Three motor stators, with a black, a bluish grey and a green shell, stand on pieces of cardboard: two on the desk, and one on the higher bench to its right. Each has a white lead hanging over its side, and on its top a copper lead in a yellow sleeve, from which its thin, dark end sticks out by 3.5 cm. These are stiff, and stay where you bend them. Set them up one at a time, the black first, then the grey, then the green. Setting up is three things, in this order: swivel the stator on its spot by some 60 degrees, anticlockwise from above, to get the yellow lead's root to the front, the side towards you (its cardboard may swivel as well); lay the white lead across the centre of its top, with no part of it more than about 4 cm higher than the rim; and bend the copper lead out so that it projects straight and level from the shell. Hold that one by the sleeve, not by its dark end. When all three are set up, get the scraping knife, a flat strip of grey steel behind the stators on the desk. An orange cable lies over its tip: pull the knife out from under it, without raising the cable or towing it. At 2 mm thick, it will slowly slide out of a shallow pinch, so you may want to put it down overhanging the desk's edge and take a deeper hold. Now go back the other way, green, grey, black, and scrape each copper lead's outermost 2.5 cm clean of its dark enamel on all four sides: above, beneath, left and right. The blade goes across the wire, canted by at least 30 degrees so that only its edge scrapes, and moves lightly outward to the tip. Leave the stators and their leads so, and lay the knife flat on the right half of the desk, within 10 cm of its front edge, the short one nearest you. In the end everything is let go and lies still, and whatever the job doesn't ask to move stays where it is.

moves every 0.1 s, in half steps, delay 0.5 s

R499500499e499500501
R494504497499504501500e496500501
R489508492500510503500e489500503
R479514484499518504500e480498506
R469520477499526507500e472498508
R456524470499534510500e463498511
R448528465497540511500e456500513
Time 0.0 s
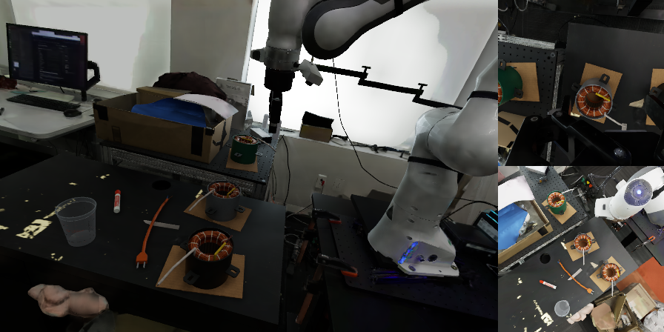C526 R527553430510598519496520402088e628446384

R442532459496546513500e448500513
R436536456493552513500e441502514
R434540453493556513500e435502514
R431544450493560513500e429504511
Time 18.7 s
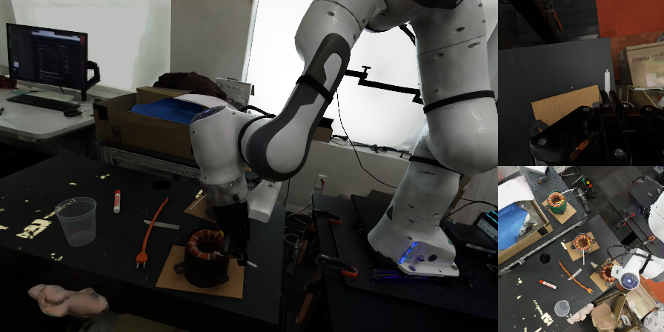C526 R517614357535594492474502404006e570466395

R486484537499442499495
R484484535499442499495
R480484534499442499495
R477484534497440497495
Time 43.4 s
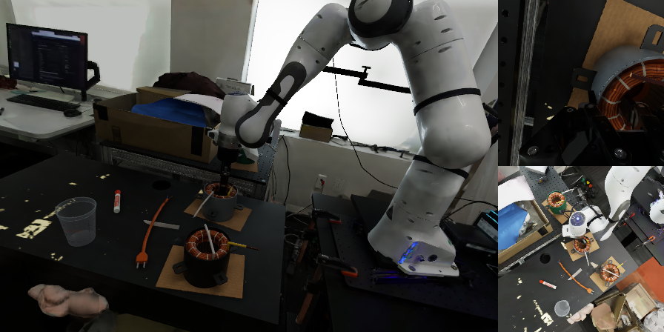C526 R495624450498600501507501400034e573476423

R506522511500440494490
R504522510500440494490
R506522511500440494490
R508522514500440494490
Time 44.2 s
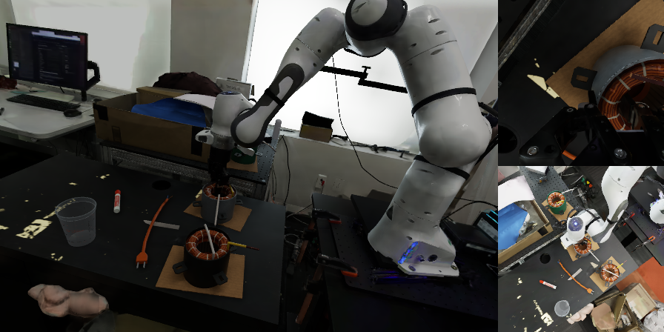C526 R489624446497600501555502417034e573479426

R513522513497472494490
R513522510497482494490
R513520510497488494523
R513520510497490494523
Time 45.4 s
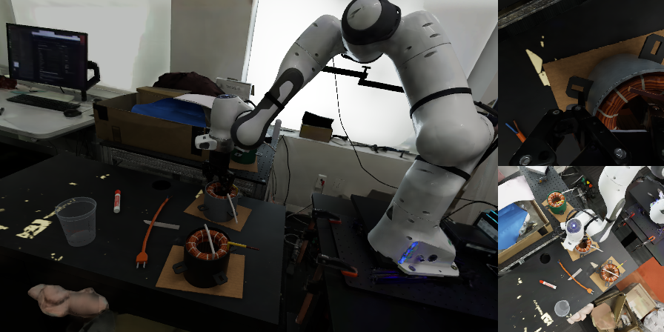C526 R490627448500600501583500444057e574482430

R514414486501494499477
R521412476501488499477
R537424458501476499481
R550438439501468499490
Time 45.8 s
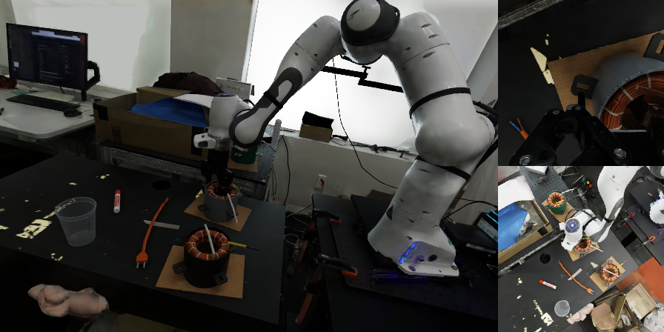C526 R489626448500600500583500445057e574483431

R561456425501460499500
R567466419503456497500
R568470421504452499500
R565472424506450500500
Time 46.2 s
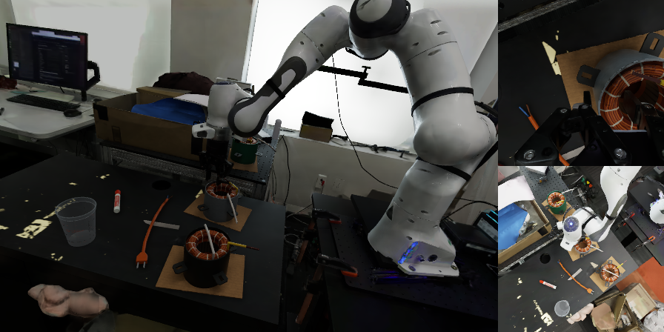C526 R487616448499600501586501450040e577478429

R564472428507450501500
R562472429507448504500
R561474431507448504500
R559474435507452504500
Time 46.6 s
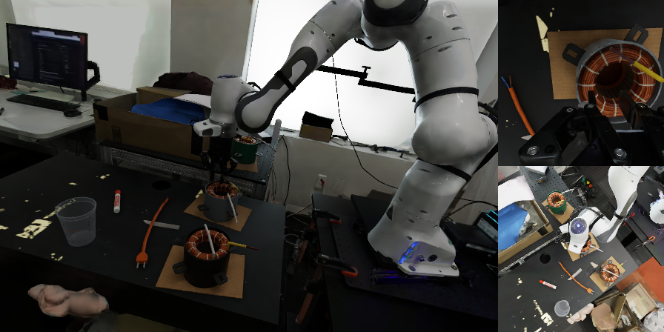C526 R491611438501600501595499469035e581472426

R550478453507464504500
R545480460506470506500
R541482468506474506500
R538484470504476504500
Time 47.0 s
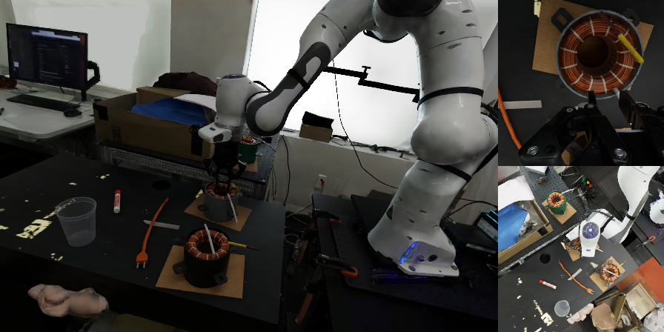C526 R497609427501600502600499495035e584467421

R535486473504480504500
R530488479504484504500
R528488480504486504500
R527490482503488506500
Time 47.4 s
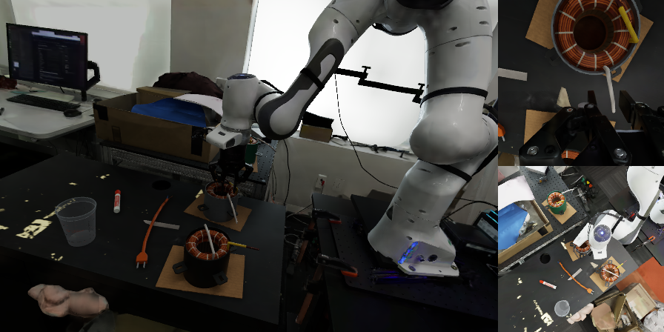C526 R502607419501600504599499516035e587463417

R527490482503488506500
R527490484503488506500
R525490486503490506500
R523490492503494506500
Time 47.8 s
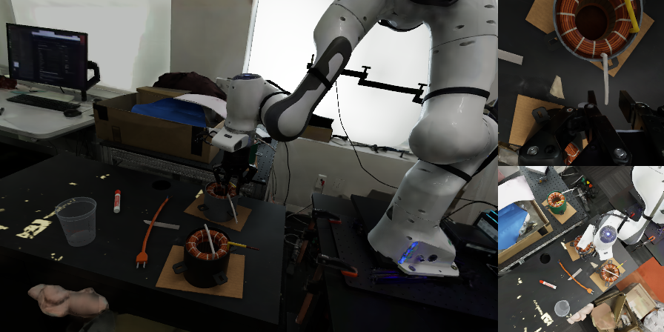C526 R504606415500600505596498526035e588461415

R518492496504498504500
R517492497504500504500
R516494499503500506500
R517494497
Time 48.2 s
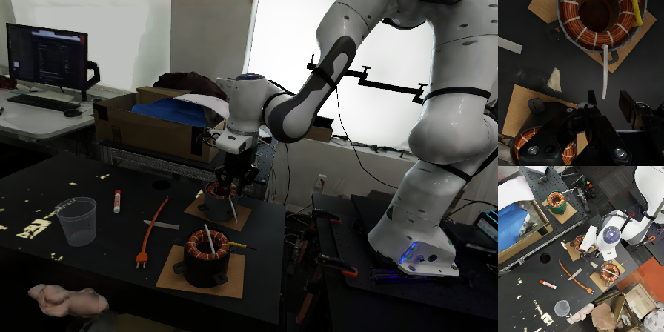C526 R506605413500600505594499533035e589460414

R516494499
R513494501
R506496503
hold
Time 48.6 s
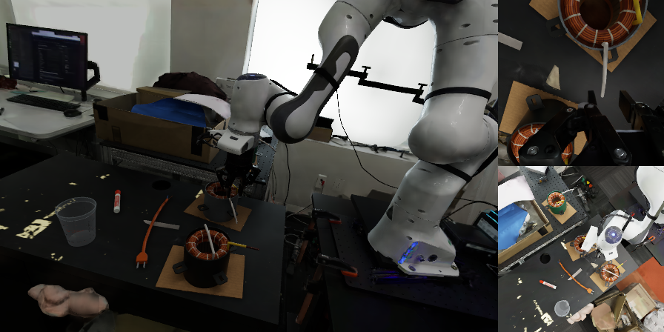C526 R506605412499600505594499535035e590459413

hold
R496502499
R497502497
R497504497
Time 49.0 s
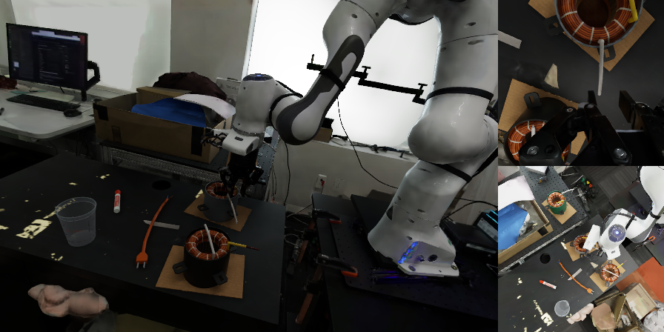C526 R509604412497600506593500536035e591457411

R497504497
R497504497
R497502497
R497502497
R497502497
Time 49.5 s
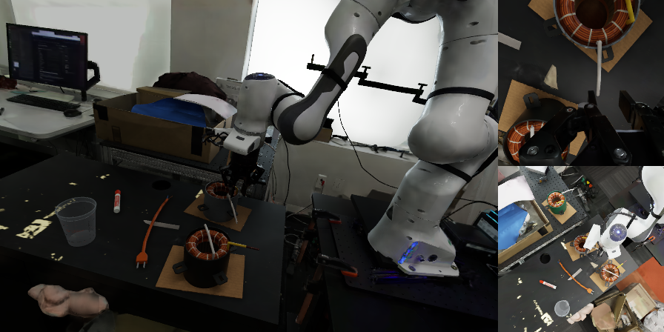C526 R509604412497600507594500535035e592457410

R497502497
R497502497
R497502497
R496502499
R496500499
R496500501
hold
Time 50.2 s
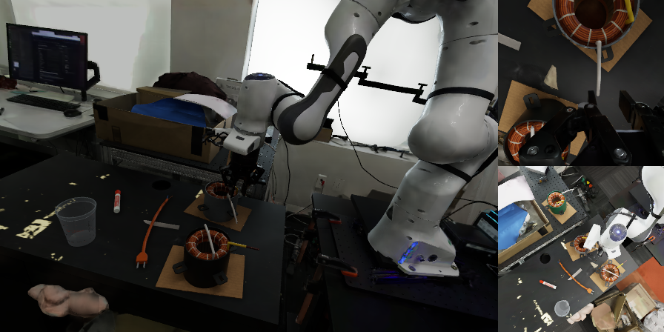C526 R509604412497600507594501535035e592457410

hold
hold
hold
hold
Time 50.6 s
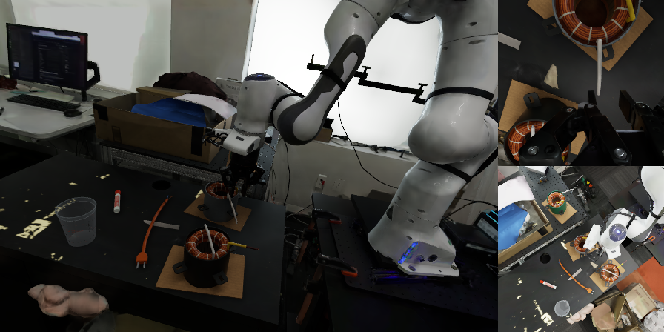C526 R509604412497600506594501534035e591457410

hold
R501512499
R503524497501496499500
R503544497503490500500
R501562496504486501500
R500572497503488503500
R497576494501490501500
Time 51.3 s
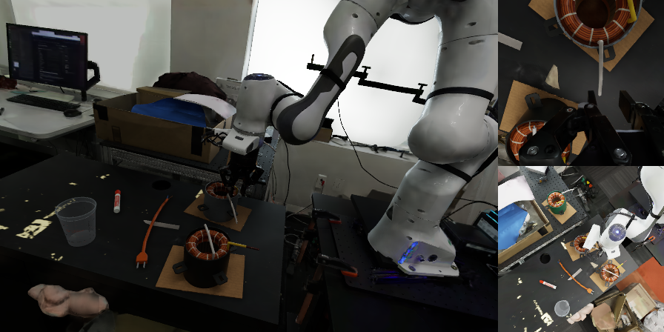C526 R508604412497600506594501534035e591458411

R494568497500494503500
R490560499
R489546500
R489536500
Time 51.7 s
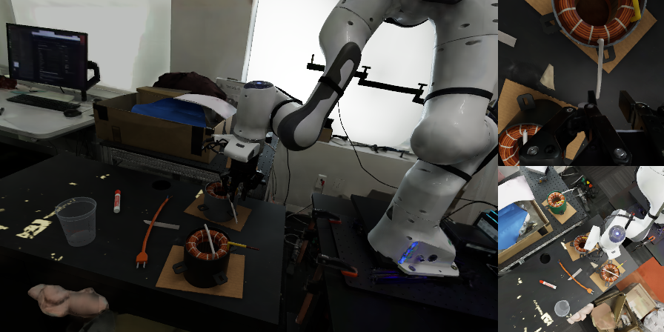C526 R510610412497600507592500539035e588460413

R490520499
R490510499
R492502497
R493500499
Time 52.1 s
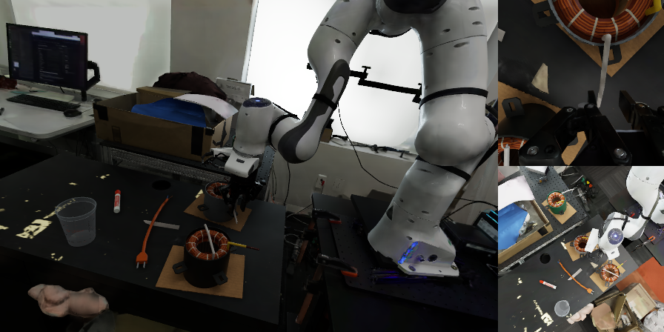C526 R511620412498600507591499542035e582465417

R493498499503500503466
R494498500503500503466
R496500499503500503469
R497500500501500501478
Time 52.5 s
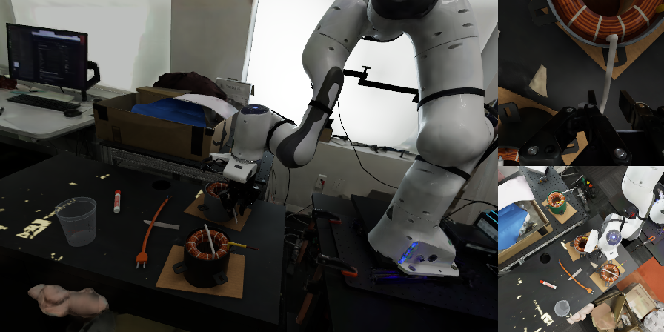C526 R510623412498600506591499542035e579468419

R499500499501500501487
R500500500500500500495
R500500500500500500495
R500500500500500500495
